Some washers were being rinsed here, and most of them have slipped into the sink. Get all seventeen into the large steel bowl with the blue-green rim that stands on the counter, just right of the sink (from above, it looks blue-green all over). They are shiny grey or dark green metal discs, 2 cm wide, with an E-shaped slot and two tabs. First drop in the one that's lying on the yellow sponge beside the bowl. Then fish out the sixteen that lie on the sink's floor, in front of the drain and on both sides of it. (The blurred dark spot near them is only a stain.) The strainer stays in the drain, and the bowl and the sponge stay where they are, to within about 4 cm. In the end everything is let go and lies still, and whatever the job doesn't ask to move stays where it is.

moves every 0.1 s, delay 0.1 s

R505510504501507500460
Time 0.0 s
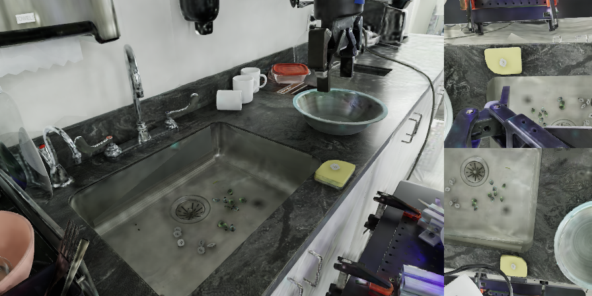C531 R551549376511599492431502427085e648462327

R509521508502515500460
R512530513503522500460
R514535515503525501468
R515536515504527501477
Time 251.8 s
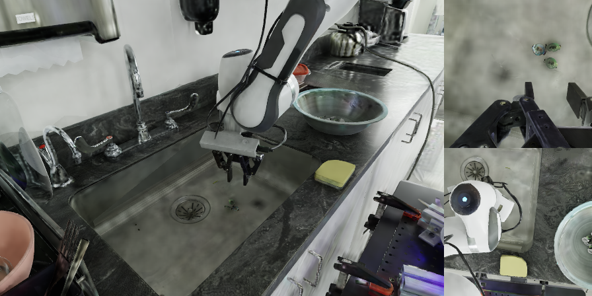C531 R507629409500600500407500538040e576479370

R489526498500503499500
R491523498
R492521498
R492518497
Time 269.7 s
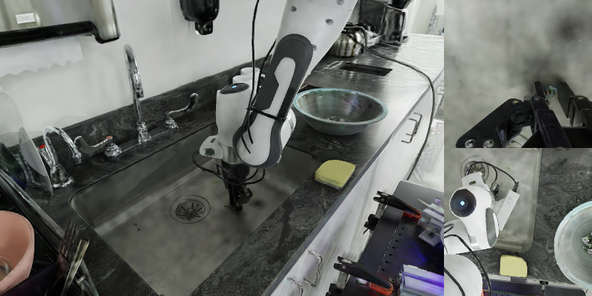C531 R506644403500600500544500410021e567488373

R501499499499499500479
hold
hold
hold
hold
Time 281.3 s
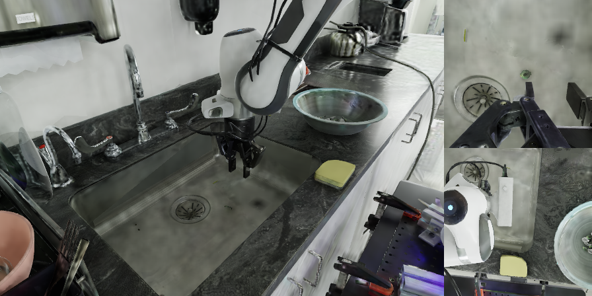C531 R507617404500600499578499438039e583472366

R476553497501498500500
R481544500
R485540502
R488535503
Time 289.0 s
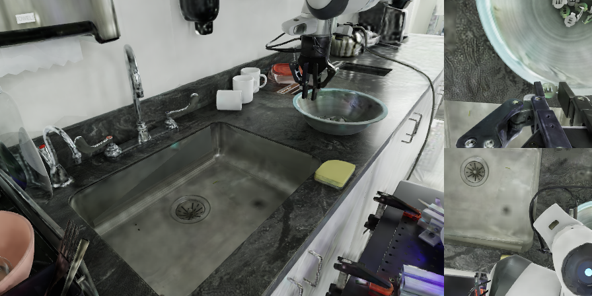C531 R562580446501600501579500438020e618458356

R534511520
R529521519
R524529520
R517536518
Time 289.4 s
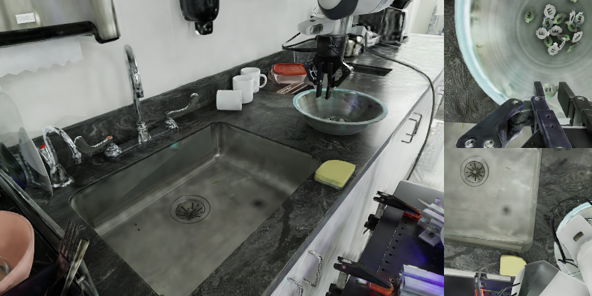C531 R572583450502600500579499438020e618458358

R510537515
R505534512
R500523510
R499519509
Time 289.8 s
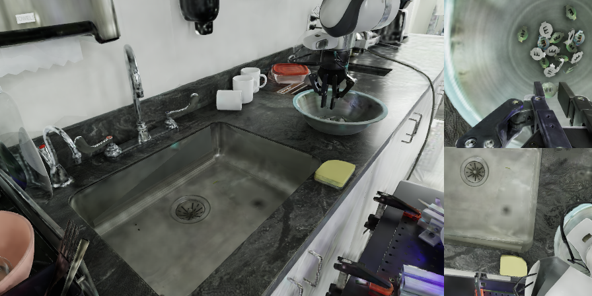C531 R577592453502600499579498439020e616460363

R498515508
R498514508
R498514508
R499513507
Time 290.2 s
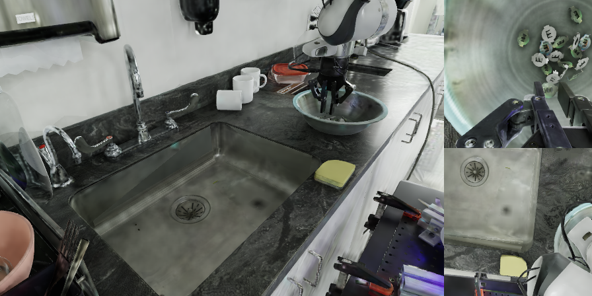C531 R578597454502600499579498439020e613461366

R499513507
R499513507
R499512507
R498509506
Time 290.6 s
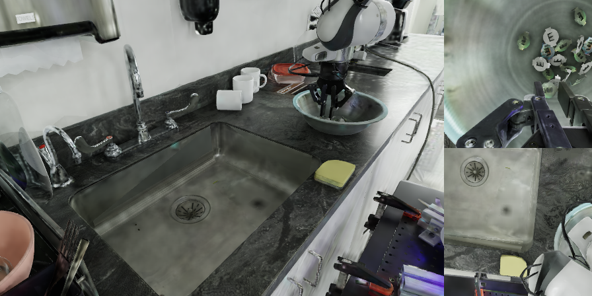C531 R578600454502600499579498439020e612461368

R498506506
R498504506
R497502506
R497502506
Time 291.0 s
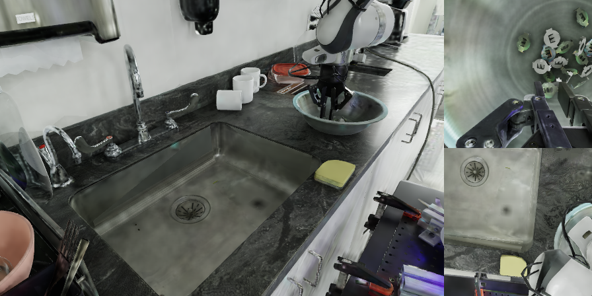C531 R578601454502600499579498439020e612462369

R498502505
R499502504
R499501503
R498500502
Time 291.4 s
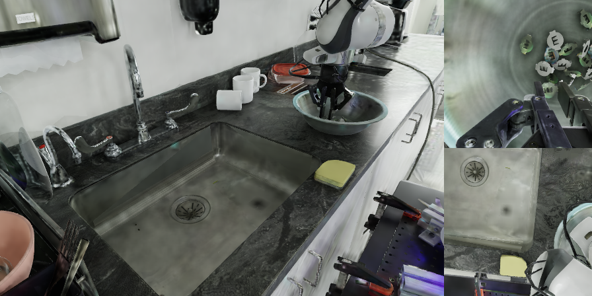C531 R578602455500600499579500439020e611462370

R498499502
R498499501
hold
hold
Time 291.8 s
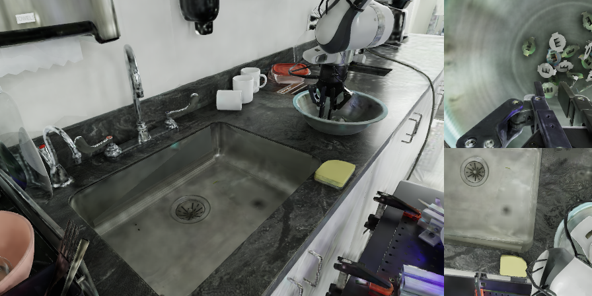C531 R578601456500600500579500439020e611462370

hold
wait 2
R500495499500500499540
R500490499500500499540
R501470499500500499540
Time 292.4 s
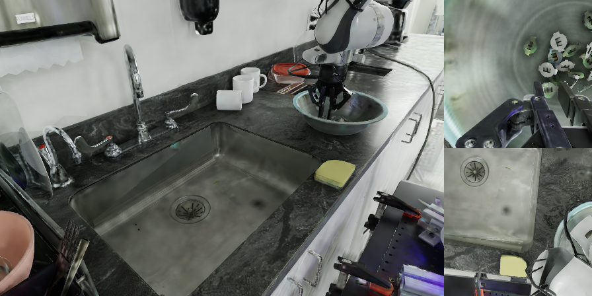C531 R577601456500600500579500439030e612462369

R502450498500501499540
R503433497500501499540
R505422496500501499538
R507420494501501499529
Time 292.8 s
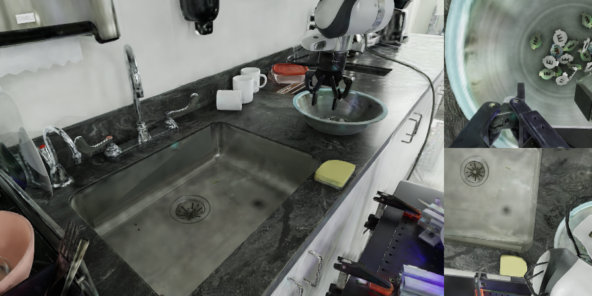C531 R575588457498600499580501440065e615460364

R509422493501502498520
R510445493501502497512
R510468494501502497500
R510487495500502496500
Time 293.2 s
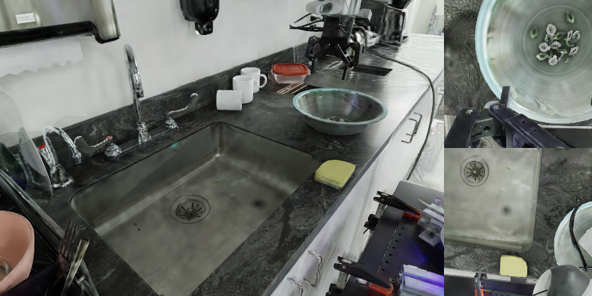C531 R575570457497600500580502440085e621458356

R510498495500502496500
R510500496500502496500
R509499497500503496500
R507499497500502497500
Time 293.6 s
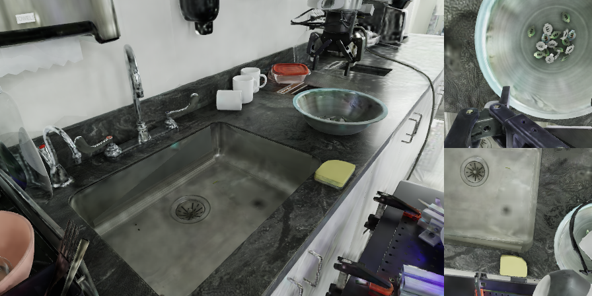C531 R576569456499600499580501440085e622458354

R505499498
R502498498
R501498498
R500498498
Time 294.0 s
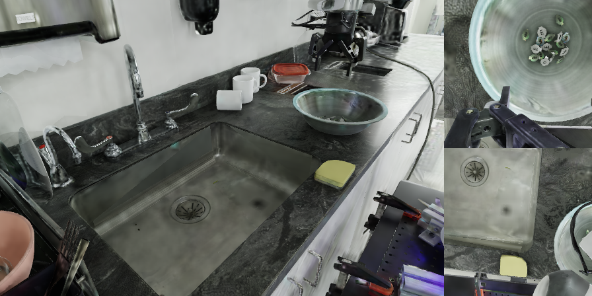C531 R578569456500600499579499439085e622458354

R500498498
hold
hold
hold
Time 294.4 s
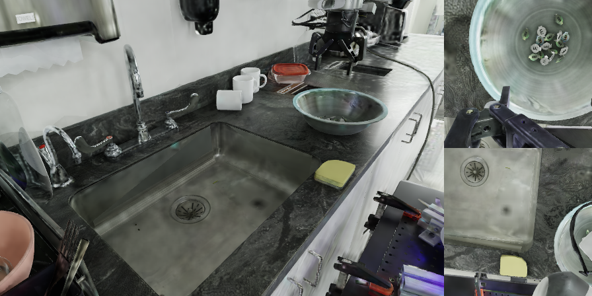C531 R578568456500600499579500439085e623458354

hold
hold
hold
hold
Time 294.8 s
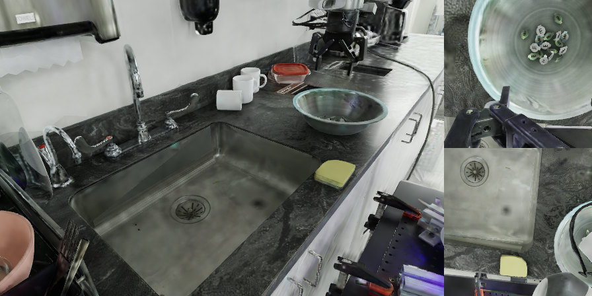C531 R578568455500600499579499439085e623458354

hold
hold
hold
hold
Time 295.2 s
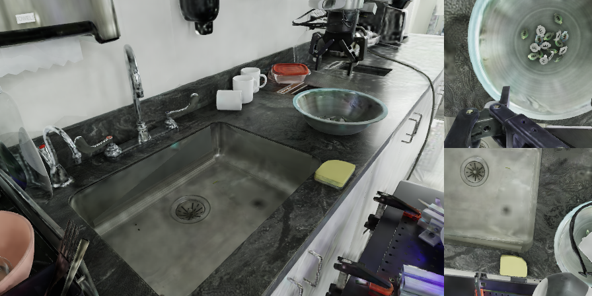C531 R578568455500600499579499439085e623458354

hold
hold
hold
hold
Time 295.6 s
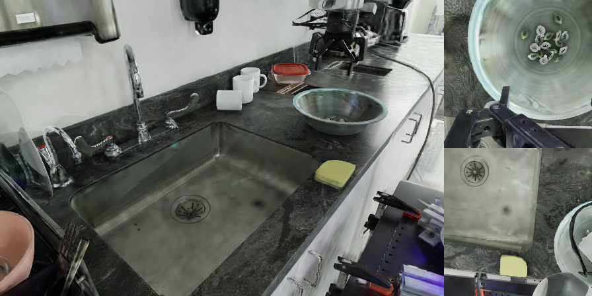C531 R578568455500600499579499439085e623458354

hold
hold
hold
hold
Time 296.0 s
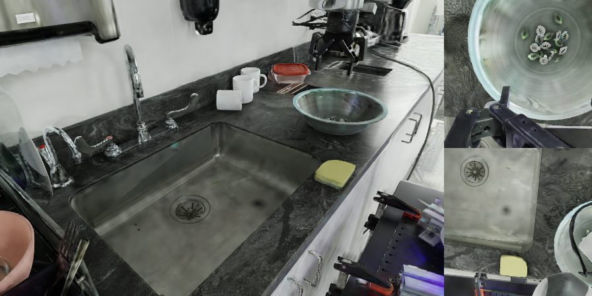C531 R578568455500600499579499439085e623458354

done
